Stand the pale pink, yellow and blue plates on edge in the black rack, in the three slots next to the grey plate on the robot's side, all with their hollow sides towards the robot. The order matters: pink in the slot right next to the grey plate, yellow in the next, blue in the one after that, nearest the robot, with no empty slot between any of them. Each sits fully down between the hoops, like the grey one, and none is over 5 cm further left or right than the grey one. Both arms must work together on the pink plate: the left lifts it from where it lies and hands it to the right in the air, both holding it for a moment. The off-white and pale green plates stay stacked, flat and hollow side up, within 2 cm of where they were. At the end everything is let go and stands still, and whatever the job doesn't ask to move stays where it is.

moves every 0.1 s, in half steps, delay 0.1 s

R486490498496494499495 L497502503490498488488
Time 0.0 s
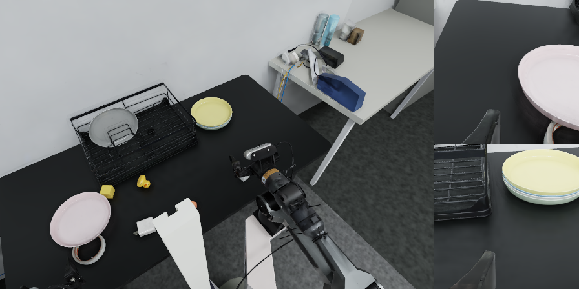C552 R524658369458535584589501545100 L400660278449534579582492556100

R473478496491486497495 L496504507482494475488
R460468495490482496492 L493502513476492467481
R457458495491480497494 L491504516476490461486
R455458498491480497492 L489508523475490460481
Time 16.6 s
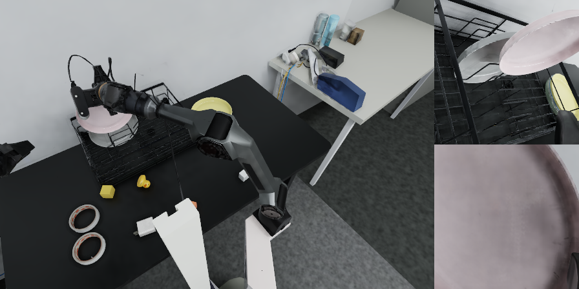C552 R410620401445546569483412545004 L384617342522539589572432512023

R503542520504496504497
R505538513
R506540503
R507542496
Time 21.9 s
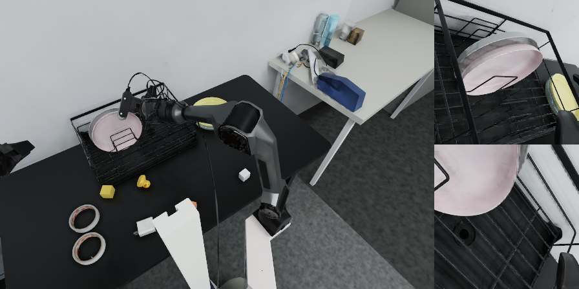C552 R439646410464563569524435572016 L384617342522539589572432512023

R579522528466536512500
R579524528466536512500
R577524526466536512500
R576524525468536514500
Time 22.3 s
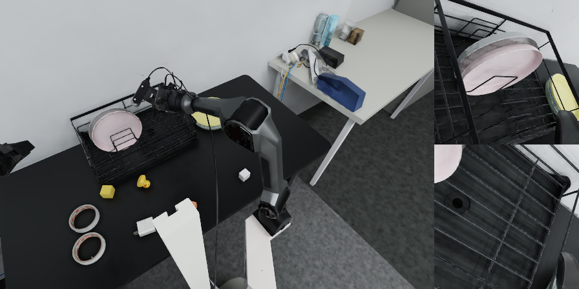C552 R454649416475573563548453574016 L384617342522539589572432512023

R576522525468536514500
R573520525469536515500
R573520525469534515500
R570520525471534516500
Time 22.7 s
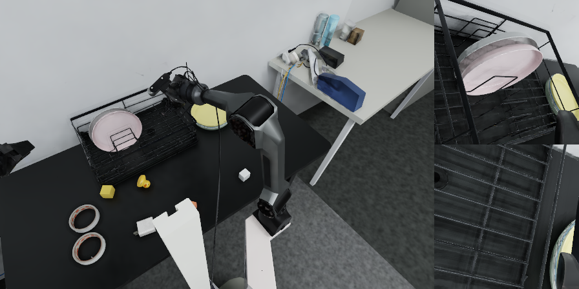C552 R467653421482582554567471568016 L384617342522539589572432512023

R567518525472534518500
R566518524471534519500
R564520525471534519500
R564524525471534519500
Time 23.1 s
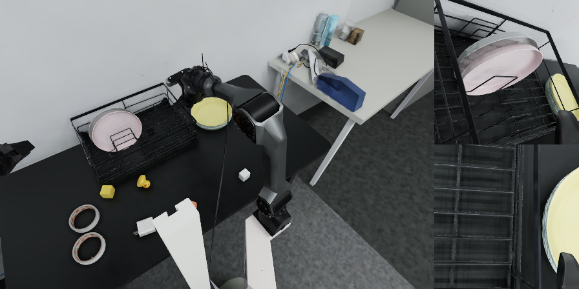C552 R479656425484588544583488554016 L384617342522539589572432512023

R563530524471534519500
R564536522471534519500
R564536522471534519500
R564538522471534522500
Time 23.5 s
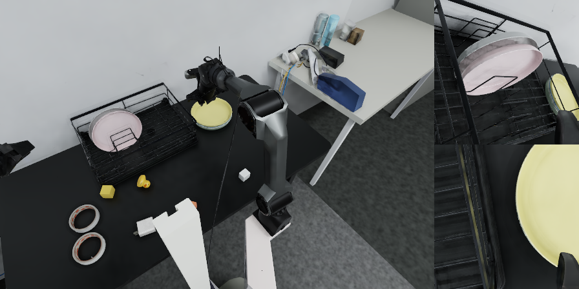C552 R490660430483593533594505535016 L384617342522539589572432512023

R563538521471532522500
R563538521472532523500
R563538521472532523500
R563540518472532523500
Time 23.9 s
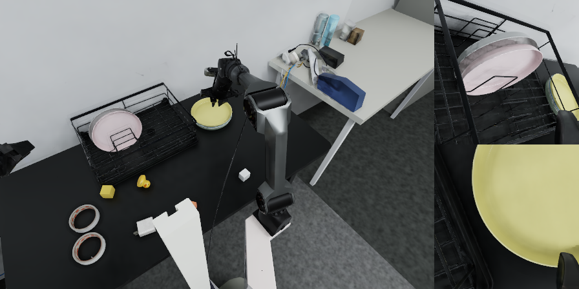C552 R502665433477595523597520512016 L384617342522539589572432512023

R563542518474532525500
R558540514477530525500
R550536511479526522500
R540528510482520519500
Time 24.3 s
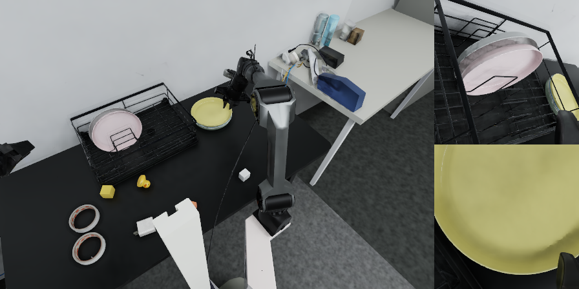C552 R513671436469594515594533489016 L384617342522539589572432512023

R521518507489510514500
R516516504492508512500
R514516502493506510500
R516516504492508509500
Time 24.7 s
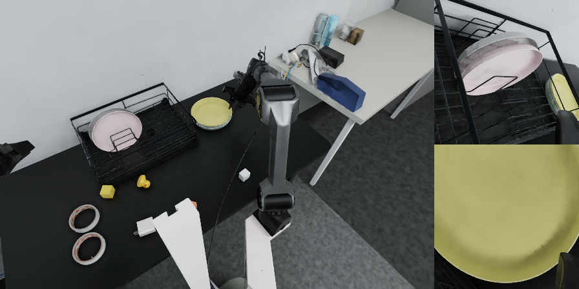C552 R517674437464593513590538480016 L384617342522539589572432512023

R516516504492506509500
R511514503493506510500
R511514503495506509500
R511514503495506509500
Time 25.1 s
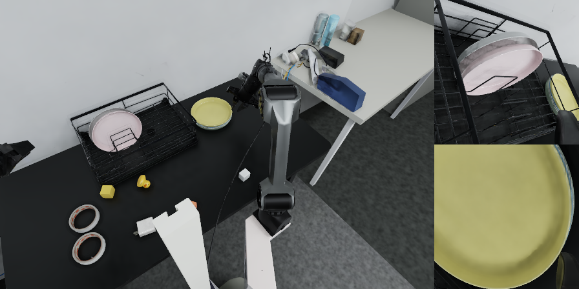C552 R520675438462592512588540473016 L384617342522539589572432512023

R510514501493504507500
R504510501494502506500
R500508500
R497504500
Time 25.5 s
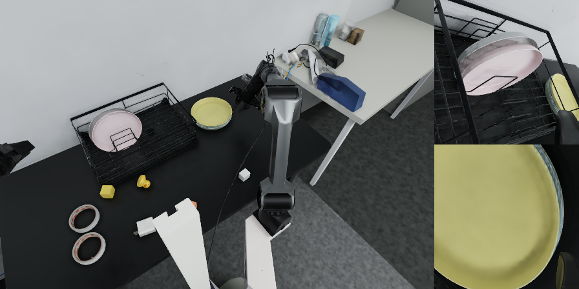C552 R522677438460591511586541470016 L384617342522539589572432512023

R497504500
R497504500
R497504500
R497504500
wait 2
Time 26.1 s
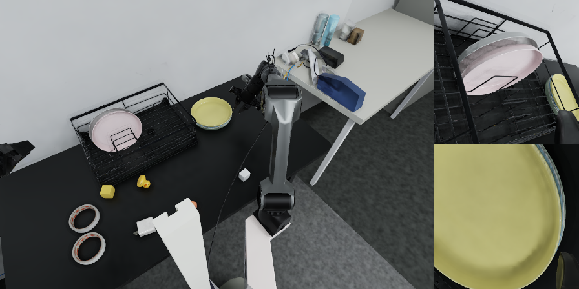C552 R522677438459591510586542470016 L384617342522539589572432512023

hold
hold
R490516504
R483530509501498499500
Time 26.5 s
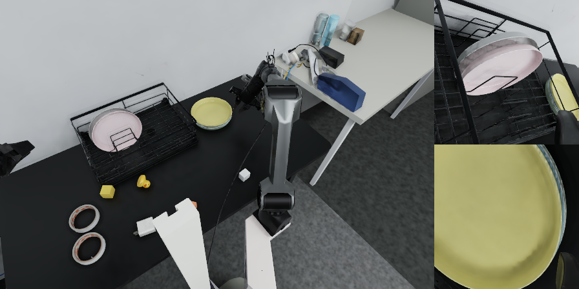C552 R521677438459591510586542470016 L384617342522539589572432512023

R483530509
R482528510
R481526512
R482524510
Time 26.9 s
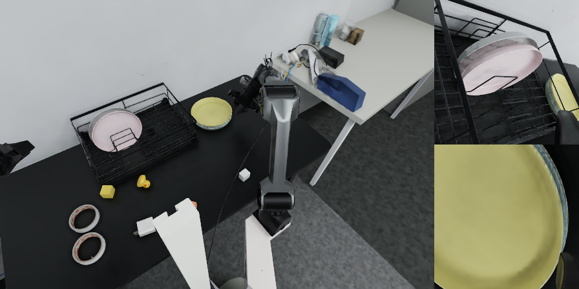C552 R520682439459591509586542470016 L384617342522539589572432512023

R486520509
R487518507
R487516507
R487518507
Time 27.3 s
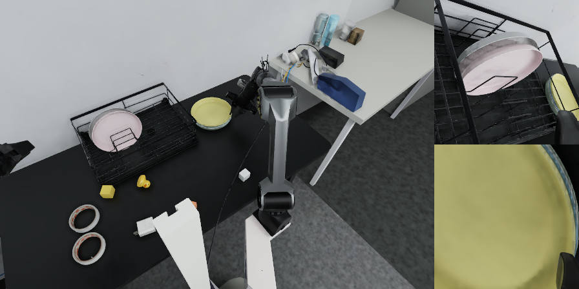C552 R518685440459591509586542471016 L384617342522539589572432512023

R490514504
R490512504
R492510503
R493508502
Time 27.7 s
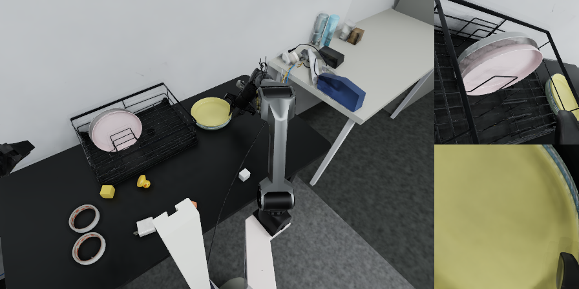C552 R517687440459591509586542471016 L384617342522539589572432512023

R493506502
R494506500503500500484
R494506500503500500484
R497504500
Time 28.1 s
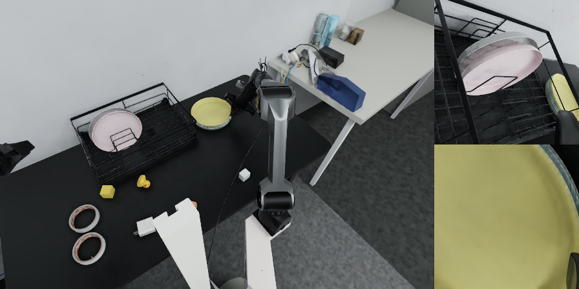C552 R516688441459591510586542471002 L384617342522539589572432512023

hold
hold
hold
hold
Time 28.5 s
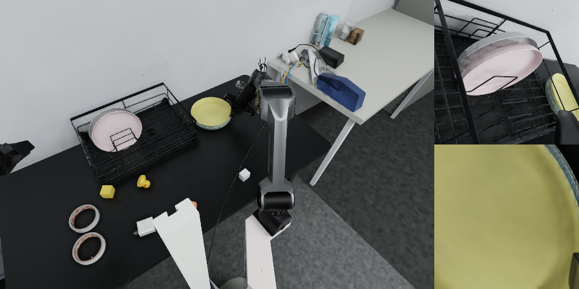C552 R516688441459591510586542471002 L384617342522539589572432512023

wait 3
R501472501
R500446503501498499499
R500414508511494497499
R499386516520490497499
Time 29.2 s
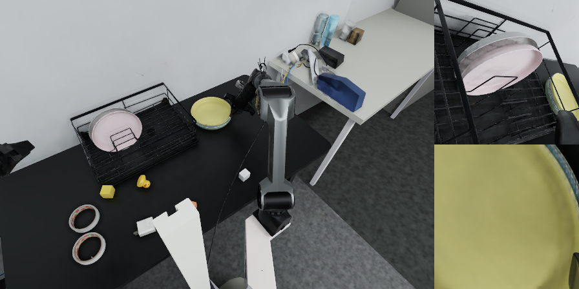C552 R516686441460591510586542471002 L384617342522539589572432512023

R496372518530484495499
R492368517534480493499
R480374509535474489499
R472376504535470486499
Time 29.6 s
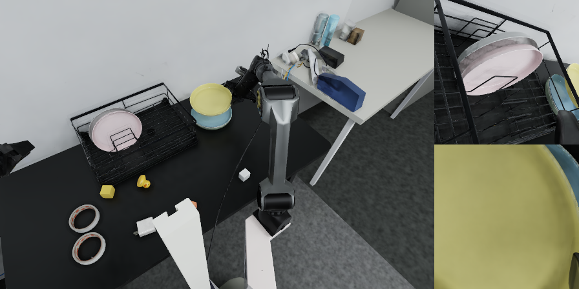C552 R517669444461590521589542483002 L384617342522539589572432512023

R457382493535466484499
R452388487535464484499
R446396479533464482499
R441402477532462481499
